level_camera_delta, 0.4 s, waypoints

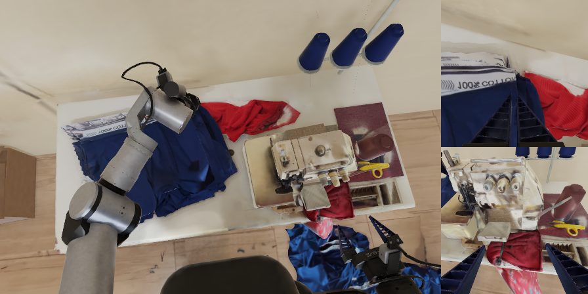R 382 833 5, -25 41 88, 96 0 27, 94. L -115 885 380, 6 89 45, 92 -22 33, 9. Camera 978, 0 96 26, 100 0 0

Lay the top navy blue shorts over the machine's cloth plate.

R500500500500500500501 L627424433510518462491
